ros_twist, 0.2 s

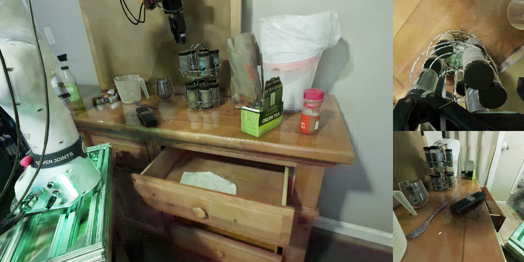R 448 327 267, 9 -1 -100, -1 100 -1, 88. Camera 218 -583 345, 24 86 -46, 94 -32 -9

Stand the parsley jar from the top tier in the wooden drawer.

twist: {linear: {x: 0.007, y: 0.004, z: -0.060}, angular: {x: 0.00, y: 0.00, z: 0.00}}
gripper: {position: 0.088}
